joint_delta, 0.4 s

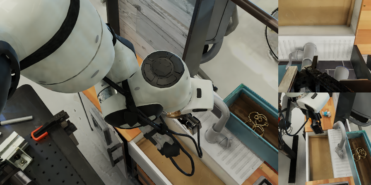R joints -5 35 2 -126 19 177 -26, 602 -44 285, 27 3 -96, -8 100 1, 86. Camera 306 -251 1033, 30 38 -87, 79 -61 0

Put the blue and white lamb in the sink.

R590516469492518528565499
